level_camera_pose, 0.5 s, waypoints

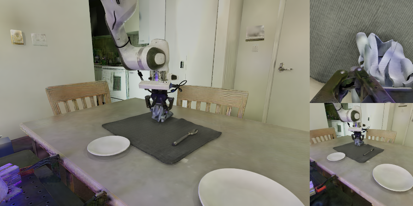R 20 267 816, 0 100 0, -93 0 37, 56. Camera 296, 0 24 97, 100 0 0
R505567454500600500407500537056

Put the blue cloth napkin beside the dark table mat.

R505555454500600500407500537016
